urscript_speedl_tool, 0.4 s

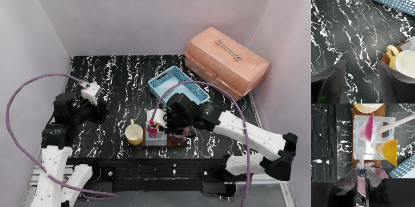R 44 738 308, -61 79 7, -5 -13 99, 11. L -222 690 386, 43 49 76, 87 -1 -48, 50. Camera 943, 0 86 51, 100 0 0

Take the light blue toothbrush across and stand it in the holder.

speedl(in_tool([0.000, -0.001, 0.001, 0.00, 0.00, -0.01]), a=5) # right
rq_move(167) # right
speedl(in_tool([0.000, 0.000, 0.000, 0.00, 0.00, 0.00]), a=5) # left
rq_move(106) # left
